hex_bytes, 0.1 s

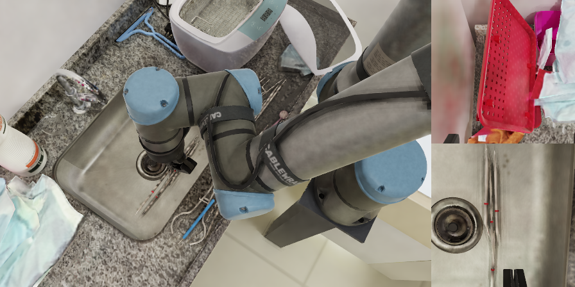R -94 707 227, 0 100 0, 84 0 -55, 4. L -379 336 -182, -42 87 28, 55 0 84, 88. Camera 874, 0 93 36, 100 0 0

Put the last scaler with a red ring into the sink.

7C478D95E800800800FFF800800800800800800000
